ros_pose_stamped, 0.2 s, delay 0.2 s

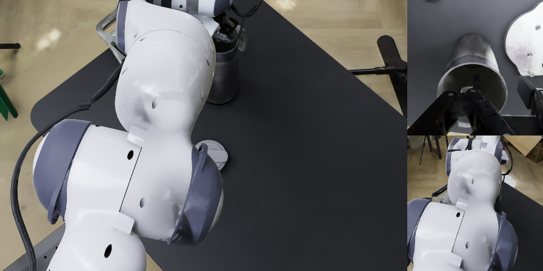R 614 411 227, -2 0 -100, -21 98 1, 50. Camera 199 -67 1169, 25 29 -92, 76 -65 0
pose: {position: {x: 0.6139, y: 0.4114, z: 0.2267}, orientation: {x: 0.106, y: -0.994, z: -0.002, w: 0.011}}
gripper: {position: 0.0502}

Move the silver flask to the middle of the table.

pose: {position: {x: 0.6245, y: 0.4204, z: 0.2223}, orientation: {x: 0.099, y: -0.995, z: -0.002, w: 0.001}}
gripper: {position: 0.0497}
